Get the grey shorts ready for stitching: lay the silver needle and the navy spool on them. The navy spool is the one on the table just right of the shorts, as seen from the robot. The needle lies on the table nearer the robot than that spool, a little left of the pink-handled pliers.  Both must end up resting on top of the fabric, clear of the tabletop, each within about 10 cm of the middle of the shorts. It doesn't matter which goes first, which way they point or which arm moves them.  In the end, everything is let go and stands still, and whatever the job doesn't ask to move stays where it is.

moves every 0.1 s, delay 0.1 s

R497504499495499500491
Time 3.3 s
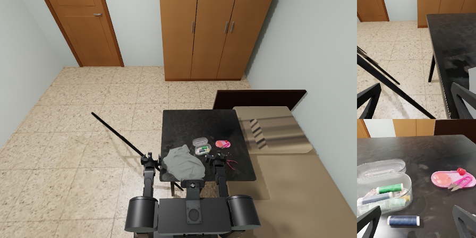C552 R569782389499537593600502500100e579779269 L451782385496537593600502503099e444779265

R494508499490499500490 L498502499
R490507500489498499484 L498502499
R488504502489497499490 L499501499
R491499503494498499500
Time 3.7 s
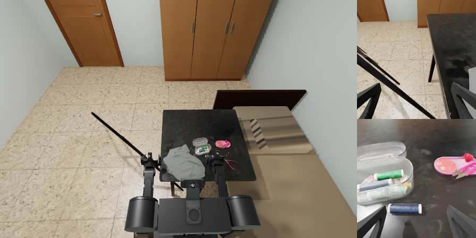C552 R567788387498555584600502502078e579779271 L451782385496537593600502503099e444779265

R493499503496498499500
R492503501493498499500
R491502502493498500500
R493500504496499500500
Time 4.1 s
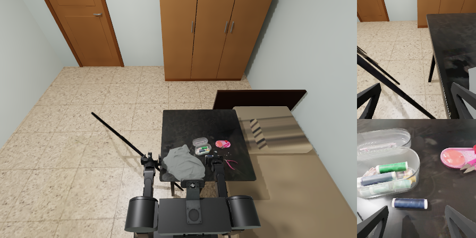C552 R565789386497563578600501503078e579779274 L451782385496537593600502503099e444779265

R494502503496499500500
R493505501494498499500
R492505502493498499500
R494504503496499499500
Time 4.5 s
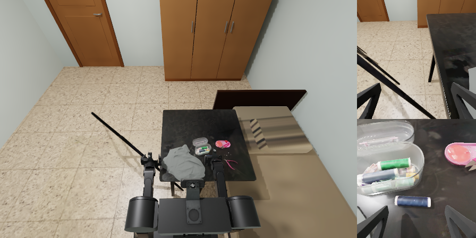C552 R563790386497569572600500505078e579779276 L451782385496537593600502503099e444779265

R497501504
R497502501
R497502501
R497502501
R497502501
R497502501
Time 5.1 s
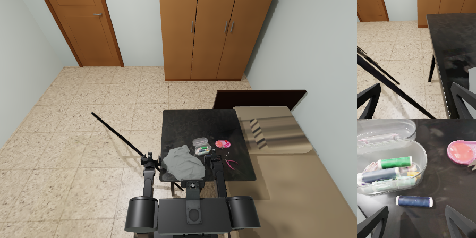C552 R563791386497570572600499505078e579779278 L451782385496537593600502503099e444779265

R498501501
R498500501
hold
hold
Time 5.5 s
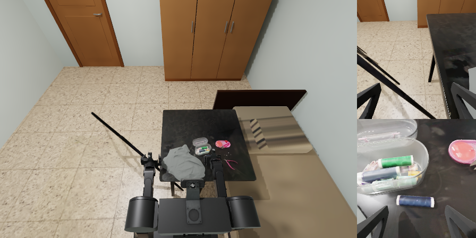C552 R563791386497570572600499505078e579779278 L451782385496537593600502503099e444779265

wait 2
R499504503500498500500
R499507506499496501500
R501506504
R503506504
R504507503
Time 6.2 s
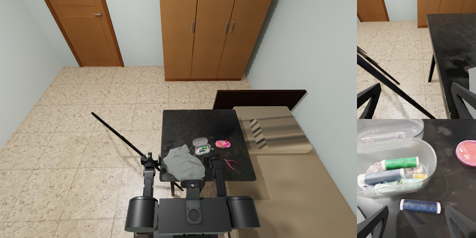C552 R561793388494570571600501508078e579779280 L451782385496537593600502503099e444779265

R503508503500499499500
R503507503
R503507502
R503505501
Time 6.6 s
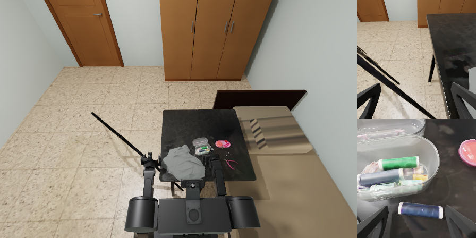C552 R561795390493570572600501509078e579779280 L451782385496537593600502503099e444779265

R503504500
R503504500
R503503499
R503502499
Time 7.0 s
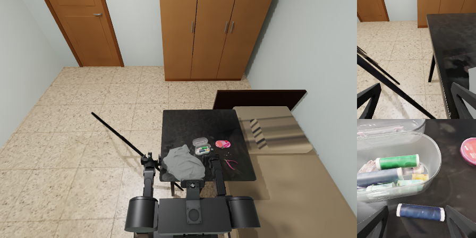C552 R561796390493570572600501509078e579779280 L451782385496537593600502503099e444779265

R503501499
R503501499
R503501499
R503501499
R503501499
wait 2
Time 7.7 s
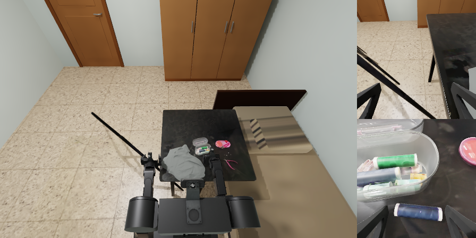C552 R562797390494570571600500509078e580779280 L451782385496537593600502503099e444779265

hold
hold
R500500500499500501470
R500500500499500501470
R501500500500500500483
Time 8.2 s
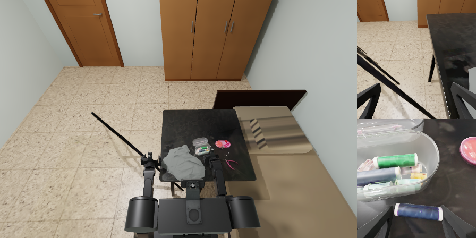C552 R561797390493570571600501509059e580779280 L451782385496537593600502503099e444779265

R501500500500500500490
R501500500500500500490
R501500500500500500490
R501498496
R502496492
R503487487
